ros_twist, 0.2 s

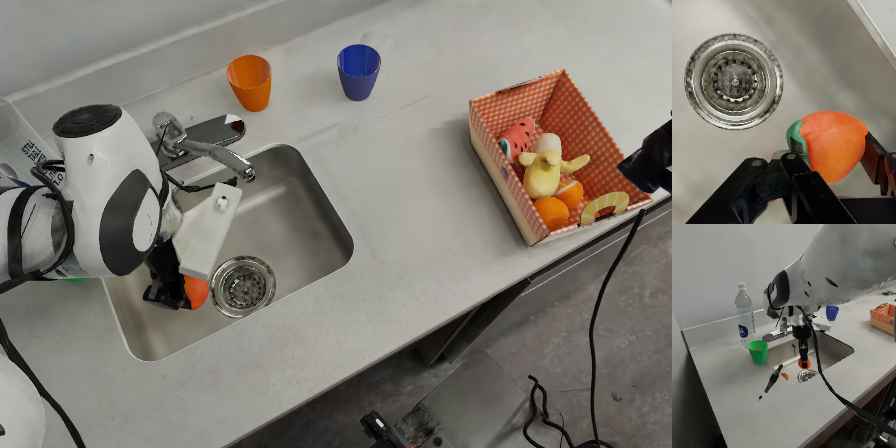R 541 5 6, -21 5 -98, -61 77 17, 46. Camera 197 -2 769, 34 -28 -90, -63 -78 0

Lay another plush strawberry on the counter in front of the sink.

twist: {linear: {x: -0.151, y: -0.038, z: 0.148}, angular: {x: 0.00, y: 0.00, z: 0.00}}
gripper: {position: 0.006}
